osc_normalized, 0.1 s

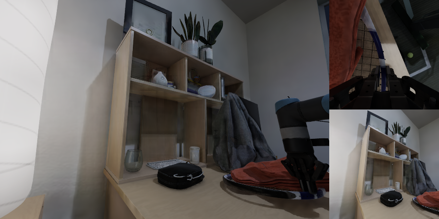R 480 -165 67, -10 10 -99, -73 67 14, 10. Camera 581 506 239, 60 -79 15, -80 -60 3

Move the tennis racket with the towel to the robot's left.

[0.008, 0.032, 0.002, 0.001, -0.003, 0.012, 1.00]
